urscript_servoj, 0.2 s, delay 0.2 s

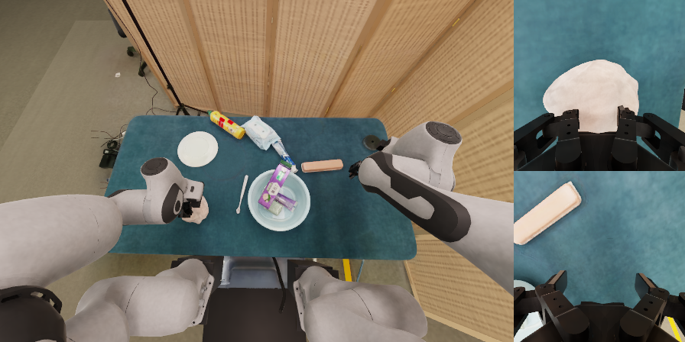R joints 12 -16 -34 -152 -14 137 -29, 380 -397 181, -1 -1 -100, -45 -89 1, 84. L joints 2 -11 3 -172 1 151 48, 269 272 68, -16 -1 -99, -99 -1 16, 38. Camera 142 -12 846, 37 3 -93, 5 -100 -1
servoj([0.2144, -0.2860, -0.6001, -2.6473, -0.2495, 2.3840, -0.4985]) # right
rq_move(2) # right
servoj([0.0388, -0.1909, 0.0552, -2.9962, 0.0224, 2.6385, 0.8443]) # left
rq_move(141) # left

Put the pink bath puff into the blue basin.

servoj([0.2131, -0.3030, -0.5986, -2.6577, -0.2507, 2.3850, -0.4960]) # right
rq_move(1) # right
servoj([0.0388, -0.1909, 0.0552, -2.9962, 0.0211, 2.6385, 0.8498]) # left
